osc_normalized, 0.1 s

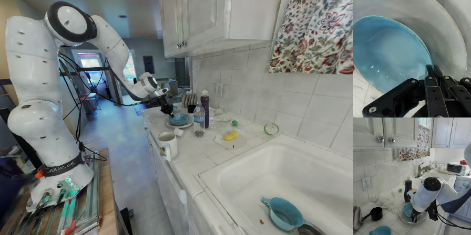R 601 131 46, 38 -29 -88, -28 87 -41, 4. Camera 217 -603 376, 46 80 -38, 85 -52 -7

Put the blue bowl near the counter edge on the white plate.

[-0.011, 0.014, 0.025, 0.003, 0.002, -0.011, 0.17]
